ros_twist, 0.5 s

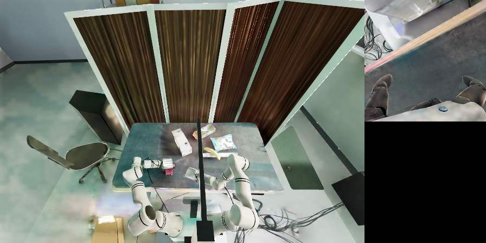R 314 -9 69, -4 -8 -100, 49 86 -9, 103, tips 8 69 147, 5 159 141, -12 82 91, -28 84 84, -47 84 82. L 411 187 47, -15 -1 -99, 16 -99 -1, 55, tips 7 85 132, 22 130 144, 23 87 85, 38 85 72, 55 86 65. Camera -107 30 1246, 67 2 -74, 0 -100 -3

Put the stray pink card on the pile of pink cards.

right_twist: {linear: {x: 0.000, y: 0.000, z: 0.000}, angular: {x: 0.00, y: 0.00, z: 0.00}}
right_gripper: {position: 0.103}
right_thumb: {thumb_x: 0.000, thumb_y: 0.000, thumb_z: 0.000}
right_index: {index_x: 0.000, index_y: 0.000, index_z: 0.000}
right_middle: {middle_x: 0.000, middle_y: 0.000, middle_z: 0.000}
right_ring: {ring_x: 0.000, ring_y: 0.000, ring_z: 0.000}
right_little: {little_x: 0.000, little_y: 0.000, little_z: 0.000}
left_twist: {linear: {x: 0.017, y: -0.001, z: -0.019}, angular: {x: 0.00, y: 0.00, z: 0.00}}
left_gripper: {position: 0.047}
left_thumb: {thumb_x: 0.000, thumb_y: 0.000, thumb_z: 0.000}
left_index: {index_x: 0.000, index_y: 0.000, index_z: 0.000}
left_middle: {middle_x: 0.000, middle_y: 0.000, middle_z: 0.000}
left_ring: {ring_x: 0.000, ring_y: 0.000, ring_z: 0.000}
left_little: {little_x: 0.000, little_y: 0.000, little_z: 0.000}
